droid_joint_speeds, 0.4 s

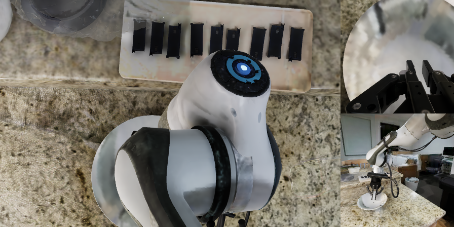R joints 2 32 17 -102 16 119 30, 541 256 39, -33 30 -89, 40 90 15, 18. Camera 554 222 803, 12 1 -99, 3 -100 -1

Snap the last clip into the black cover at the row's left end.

[0.16, -0.19, 0.02, -0.38, -0.65, 0.55, -0.67, 0.80]
